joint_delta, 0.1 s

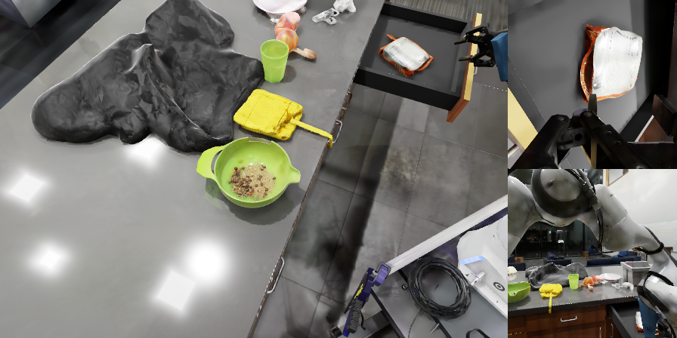R joints -40 32 -6 -111 84 136 -42, 549 -409 25, 72 19 -66, 62 23 75, 54. Camera 55 621 763, 46 -23 -86, -46 -89 -1

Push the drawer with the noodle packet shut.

R414525473505477377377477
